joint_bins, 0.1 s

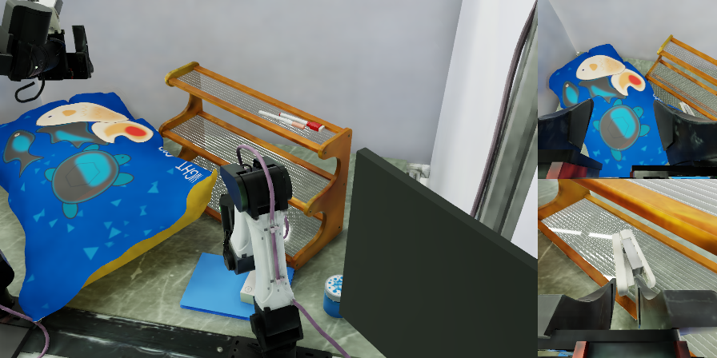R joints 33 106 20 74 21 2, 360 -139 65, 96 20 -18, 21 -98 4, 26. L joints -41 76 110 -59 -44 -21, 296 199 456, 95 10 -30, 13 -99 5, 87. Camera -710 -437 1030, 77 17 -61, 21 -98 0

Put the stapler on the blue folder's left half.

128 128 128 128 127 128 0 128 128 128 128 128 128 255
